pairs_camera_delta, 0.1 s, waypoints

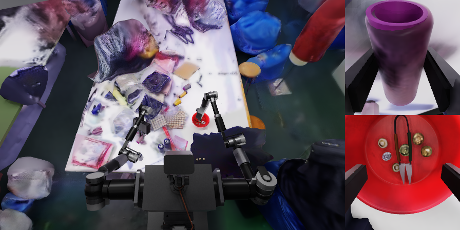R 244 14 1508, 2 50 87, 50 -76 42, 60. L -261 186 1504, -9 83 56, 82 38 -43, 32. Camera 1415, -2 -50 -87

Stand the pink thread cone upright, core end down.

R: position x=+0 y=+0 z=+0 rotation rx=-0.3 ry=-0.1 rz=-0.2 grip=-1 | L: position x=-1 y=-8 z=-15 rotation rx=-0.1 ry=+0.1 rz=+0.1 grip=-32
